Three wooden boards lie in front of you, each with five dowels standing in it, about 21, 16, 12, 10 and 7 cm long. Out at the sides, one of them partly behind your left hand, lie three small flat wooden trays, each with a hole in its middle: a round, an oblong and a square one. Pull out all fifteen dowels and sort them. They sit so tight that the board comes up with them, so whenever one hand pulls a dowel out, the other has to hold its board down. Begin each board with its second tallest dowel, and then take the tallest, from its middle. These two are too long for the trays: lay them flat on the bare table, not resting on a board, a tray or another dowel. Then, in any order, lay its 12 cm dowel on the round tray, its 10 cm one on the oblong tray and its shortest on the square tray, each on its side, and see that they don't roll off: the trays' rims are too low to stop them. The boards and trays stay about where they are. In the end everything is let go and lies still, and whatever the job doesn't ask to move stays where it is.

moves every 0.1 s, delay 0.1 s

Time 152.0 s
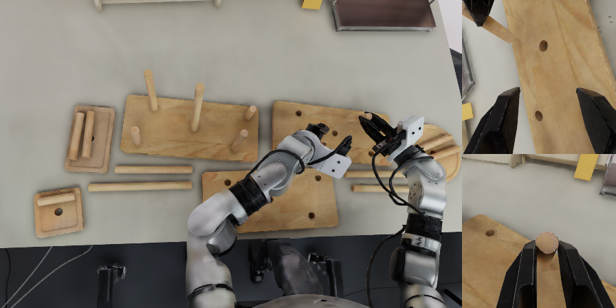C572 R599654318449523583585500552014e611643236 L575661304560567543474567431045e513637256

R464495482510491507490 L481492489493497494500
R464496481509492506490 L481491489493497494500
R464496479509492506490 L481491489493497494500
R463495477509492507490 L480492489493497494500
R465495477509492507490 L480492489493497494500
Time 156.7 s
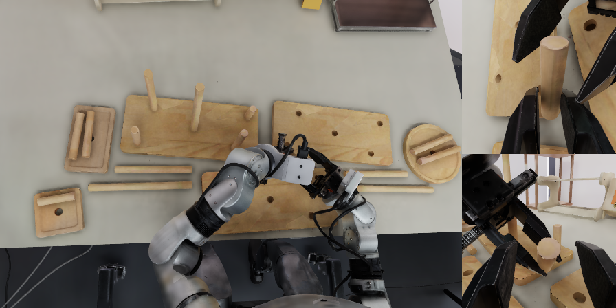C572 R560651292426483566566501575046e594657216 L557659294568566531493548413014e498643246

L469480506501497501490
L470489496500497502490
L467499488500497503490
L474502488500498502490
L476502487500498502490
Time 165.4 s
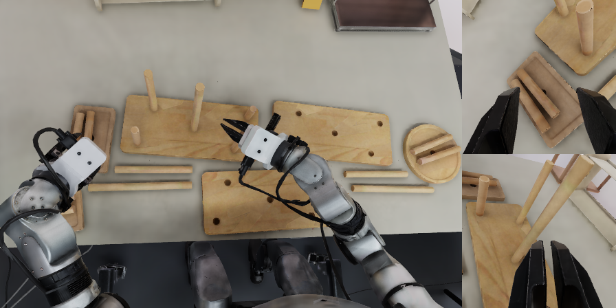C572 R517636303425532558542455579005e582639251 L461649294524565572571539441045e473631222

R479527500507502479500 L518484524509497480500
R484531500508502479500 L520485525509498480500
R486532501509502479500 L522487526509498479500
R492532506510502479500 L524492528509498479500
R496531511510501480500 L525494528509499480500
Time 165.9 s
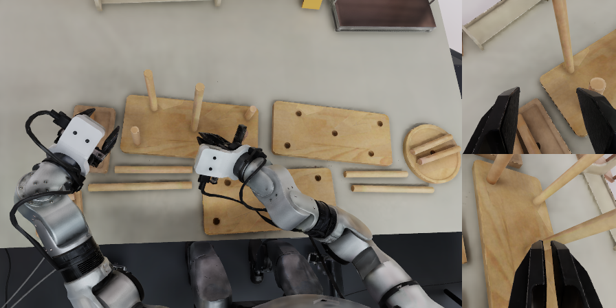C572 R508650301438548562525437574005e573636252 L468643305536545582584523450045e476634230

R500519511507501487500 L519497519506500487500
R502514513506501489500 L518498516504500490500
R504510515507501490500 L519498516504500491500
R504511515507500490500 L521499517505501490500
R503507512505500493500 L516498513504501493500
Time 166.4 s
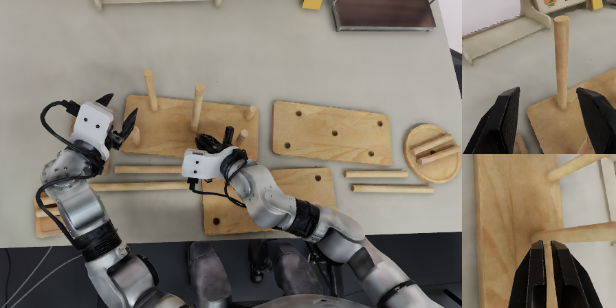C572 R508661304449555566511428569005e569633252 L476644313541530586589508455045e481637235

R502503510504500495500 L514497511504501495500
R503501510504501495500 L514496509504502496500
R503500509505501496500 L515496509503502497500
R503500509504500496500 L514494509503502497500
R502499509504500496500 L515495509503502497500
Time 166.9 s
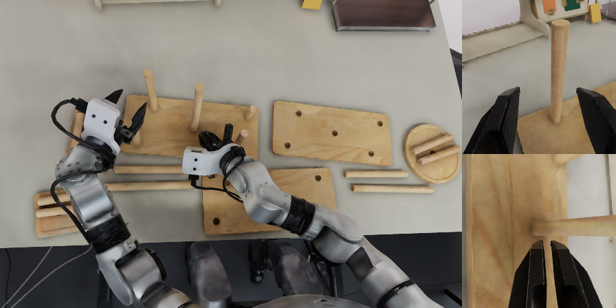C572 R510665307453557568506426567005e567632252 L479645316542525587590501456045e484639237

R503500508504500496500 L515495508503502496500
R502500507504500496500 L514496508503502497500
R501498506503500498500 L511494506503502498500
R502497506503501498500 L509493505503502500500
R499494504 L509492503503503500500
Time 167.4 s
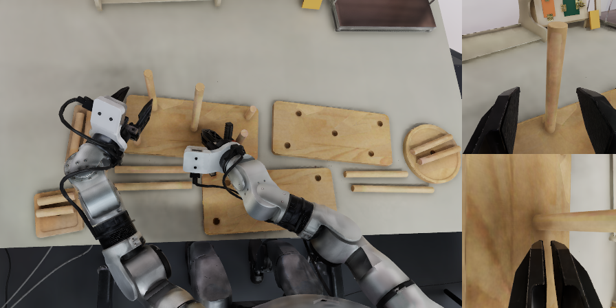C572 R511667309456558568502424565005e566632252 L481646318542522588590497457045e485640239

R500494504 L509493503503503500500
R499494504 L509493503503503500500
R499494504 L508493503502503501500
R500496504 L507494502
R500497502 L505496501
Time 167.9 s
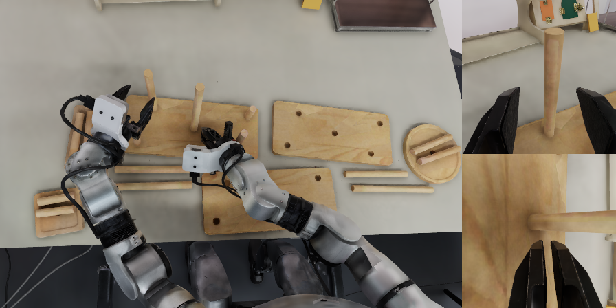C572 R511666310456557570502423564005e566631252 L482645318543521588590498456045e486640239

R499498501 L502497501
hold
hold
hold
hold
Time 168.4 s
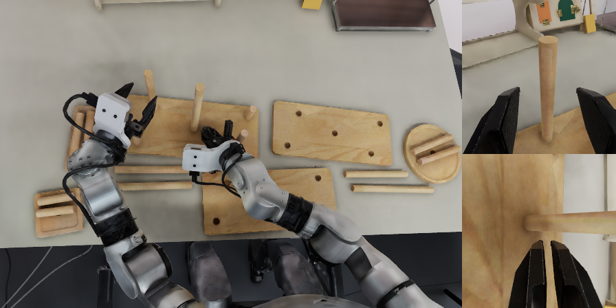C572 R511665310456556570502423563005e566631252 L483644319544520587589499455045e486640240

R500507500499499500500 L502502508500499499495
R500513501 L506503515501499498495
R501517500498499499500 L507504517501499499487
R502519498 L507507513499499500489
R507522495494502499500 L505506508499500501486
R510525492491503498500 L504505505499500501491
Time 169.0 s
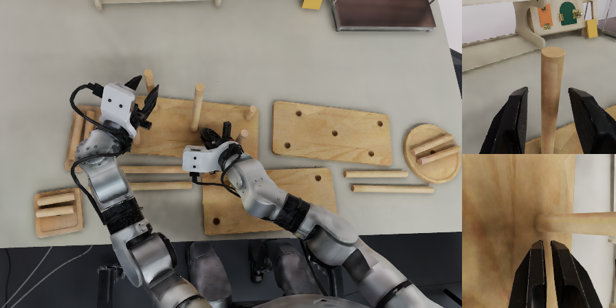C572 R511670310456557569500423564005e564631251 L486644324544518588590497456029e488638244

R509519493492502498500 L503504503500500501473
R509517494493502498500 L503502501500500501477
R508516494493502498500 L502501501500500501486
R508516494493502498500 L502501501500501501486
R509516494493502498500 L502501501500501501486
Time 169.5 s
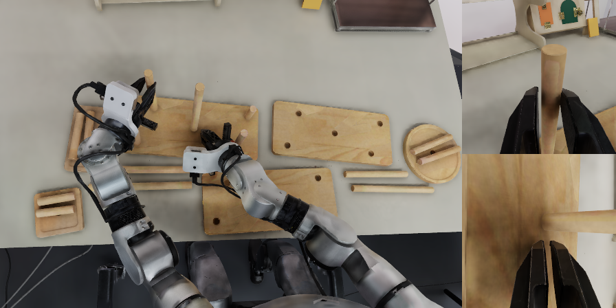C572 R511671310456557569501423564003e564632251 L486645325544519588590497456014e488637244

R515529488488503496500 L502487502505501501490
R521541482483505495500 L502473504510501500490
R523544481481505494505 L501470504511501500490
R521541482482505494505 L500460504510501500490
R521540482482505494506 L501449504510501500490
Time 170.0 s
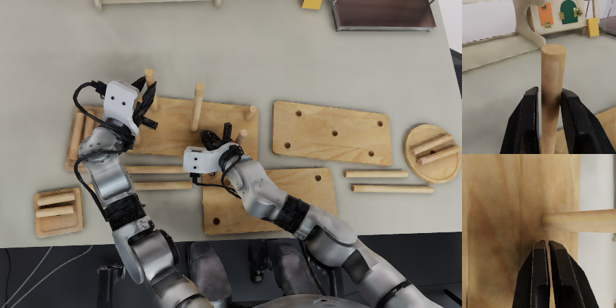C572 R511671310456557569502423564002e564632251 L486644325544519588590498456014e488637245

R521540482483505494506 L501444504510501501490
R523546478480505494506e505511496 L502444503510501501490
R523547477478505494505 L499456497509502506490
R521539482482505494505 L494470490506503511490
R514526488488503496506 L491506481494503514490
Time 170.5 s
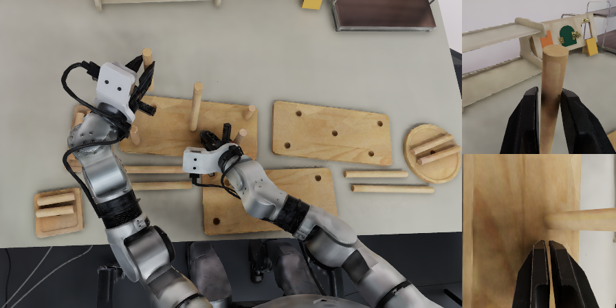C572 R511671310455557569502424565002e564632250 L486628325544513589589507455014e486634245

R508514494494502497506 L491510478493503517490
R507513494495501497506 L494505485496502513490
R506507498498501498506 L494505484496503513490
R500499501501500499506 L491506480494503516490
R500500500500500499505 L488507475492502520490
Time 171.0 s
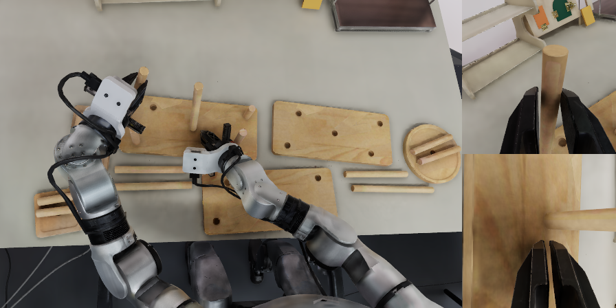C572 R511671310456558569501424565003e564632251 L483632317544530585584521450014e481633240

R502503500 L490506475492502520490
R502503499 L491507475493503519490
R502503499 L491507476493503519490
R502503499 L493507476493503519490
R502503499 L494507476492503519490
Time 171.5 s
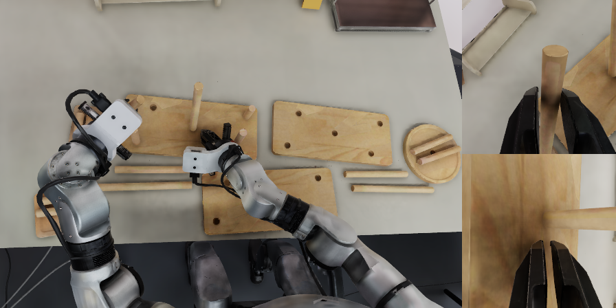C572 R511671310456558569501424565004e564632251 L479636306536552577571539441014e475631231

R502503499 L497510476492503519490
R501503499 L498511477492503519490
R501502499 L500514478493503519490
R502502500 L500515479493503519490
R501502499 L501518479493503519490
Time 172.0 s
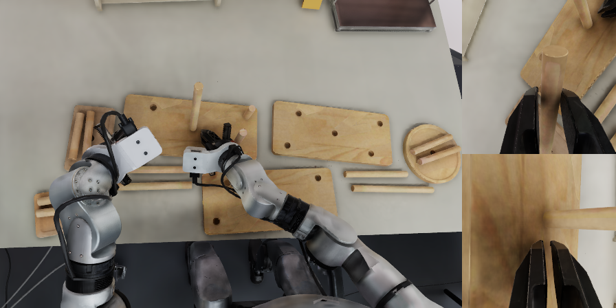C572 R511671310456558569500424565004e564632251 L480644295524571566553548430014e472628223

L501519480492503519490
L502521479492503519490
L501521478493503520490
L501523476493503520490
L500523475493504520490
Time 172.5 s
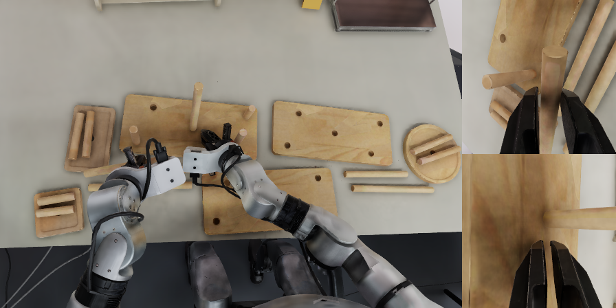C572 R511671310456558569500424565004e564632251 L484655285507584554532549419014e471627218

L499523475493504519490
L498520478494503517490
L497516482496502513490
L496513485497501511490
L495510487498501509490
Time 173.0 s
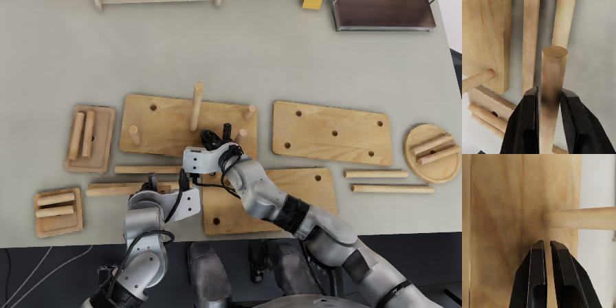C572 R511671310456558569501424565004e564632251 L486664274492589545513545412014e470624214

L495507489499501508490
L495506491499500506490
L495504494500500505490
L494503495499500505490
L494503495499500505490
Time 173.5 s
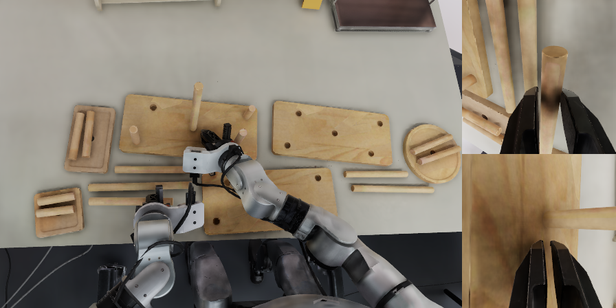C572 R511671310456558569501424565004e564632251 L487668269488590542506543410014e470623213

L494504495499499505490
L494503495500499505490
L493501497501499504490
L493499500501499503490
L493498501501498502490
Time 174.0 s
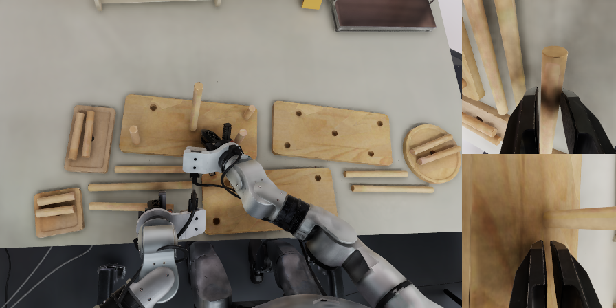C572 R511671310456558569501424565004e564632251 L487670267485590540503541409014e470623213

L493497503502498502490
L493498502501498502490
L493498502501498502490
L494498502
L496499501
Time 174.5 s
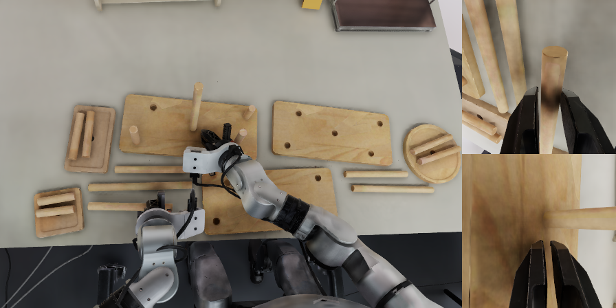C572 R511671310456558569501424565004e564632251 L487670267484590541503542409014e470623213

L497500500
hold
hold
hold
hold
